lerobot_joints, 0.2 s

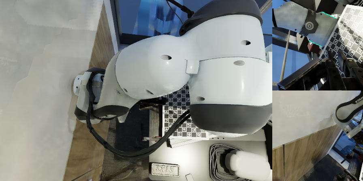R joints 16 40 -19 -110 7 70 56, 295 -2 164, -97 4 -24, 24 44 -87, 15. Camera 391 173 838, 2 -30 -95, -100 -8 0
{"j1.pos": 15.9, "j2.pos": 39.6, "j3.pos": -18.6, "j4.pos": -109.6, "j5.pos": 6.9, "j6.pos": 70.4, "j7.pos": 56.1, "grip.pos": 17}

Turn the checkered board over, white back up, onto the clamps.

{"j1.pos": 19.0, "j2.pos": 37.6, "j3.pos": -21.4, "j4.pos": -115.6, "j5.pos": 8.4, "j6.pos": 82.0, "j7.pos": 65.6, "grip.pos": 27}
